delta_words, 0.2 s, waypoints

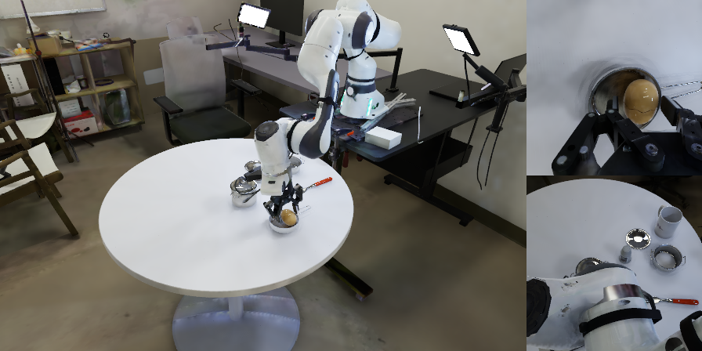R 81 767 955, 21 97 11, 85 -23 48, 60. Camera 799, 0 54 84, 100 0 0

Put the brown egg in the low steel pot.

R tipaway 0 close 54
